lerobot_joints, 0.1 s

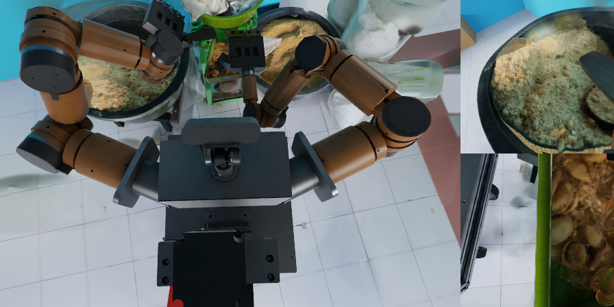R joints -4 104 134 86 21 -117 -30, 435 -22 620, 19 31 -93, -84 54 1, 29, tips -97 -80 143, -93 -108 142, -69 -124 139, -37 -90 42, -19 -109 34. L joints -76 98 -147 107 -89 -73 96, 473 229 665, -7 48 -88, 92 38 13, 24, tips -94 79 144, -99 116 143, -61 115 140, -37 91 42, -18 109 36. Camera -221 -20 1591, 25 0 -97, -3 -100 -1
{"right_j1.pos": -4.4, "right_j2.pos": 104.3, "right_j3.pos": 134.0, "right_j4.pos": 85.5, "right_j5.pos": 20.6, "right_j6.pos": -116.9, "right_j7.pos": -30.4, "right_grip.pos": 20, "right_thumb_x.pos": -97.1, "right_thumb_y.pos": -79.7, "right_thumb_z.pos": 143.1, "right_index_x.pos": -92.7, "right_index_y.pos": -107.9, "right_index_z.pos": 141.9, "right_middle_x.pos": -68.5, "right_middle_y.pos": -124.3, "right_middle_z.pos": 139.2, "right_ring_x.pos": -37.3, "right_ring_y.pos": -90.2, "right_ring_z.pos": 42.0, "right_little_x.pos": -19.1, "right_little_y.pos": -109.2, "right_little_z.pos": 34.2, "left_j1.pos": -76.2, "left_j2.pos": 98.1, "left_j3.pos": -147.4, "left_j4.pos": 107.5, "left_j5.pos": -89.0, "left_j6.pos": -73.1, "left_j7.pos": 96.3, "left_grip.pos": 16, "left_thumb_x.pos": -94.2, "left_thumb_y.pos": 78.6, "left_thumb_z.pos": 144.5, "left_index_x.pos": -98.7, "left_index_y.pos": 116.2, "left_index_z.pos": 142.9, "left_middle_x.pos": -60.7, "left_middle_y.pos": 115.2, "left_middle_z.pos": 140.3, "left_ring_x.pos": -37.2, "left_ring_y.pos": 90.6, "left_ring_z.pos": 42.1, "left_little_x.pos": -17.9, "left_little_y.pos": 108.7, "left_little_z.pos": 35.7}

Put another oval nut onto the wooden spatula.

{"right_j1.pos": -4.7, "right_j2.pos": 103.9, "right_j3.pos": 134.7, "right_j4.pos": 85.8, "right_j5.pos": 20.9, "right_j6.pos": -117.0, "right_j7.pos": -29.6, "right_grip.pos": 19, "right_thumb_x.pos": -97.4, "right_thumb_y.pos": -79.6, "right_thumb_z.pos": 143.2, "right_index_x.pos": -92.8, "right_index_y.pos": -107.9, "right_index_z.pos": 141.7, "right_middle_x.pos": -68.6, "right_middle_y.pos": -124.3, "right_middle_z.pos": 139.0, "right_ring_x.pos": -37.1, "right_ring_y.pos": -90.2, "right_ring_z.pos": 42.7, "right_little_x.pos": -18.9, "right_little_y.pos": -109.1, "right_little_z.pos": 35.0, "left_j1.pos": -76.2, "left_j2.pos": 98.1, "left_j3.pos": -147.4, "left_j4.pos": 107.5, "left_j5.pos": -89.0, "left_j6.pos": -73.1, "left_j7.pos": 96.3, "left_grip.pos": 15, "left_thumb_x.pos": -94.1, "left_thumb_y.pos": 78.4, "left_thumb_z.pos": 144.7, "left_index_x.pos": -98.7, "left_index_y.pos": 116.2, "left_index_z.pos": 143.0, "left_middle_x.pos": -60.5, "left_middle_y.pos": 115.1, "left_middle_z.pos": 140.8, "left_ring_x.pos": -37.3, "left_ring_y.pos": 90.9, "left_ring_z.pos": 42.3, "left_little_x.pos": -18.1, "left_little_y.pos": 108.9, "left_little_z.pos": 35.4}
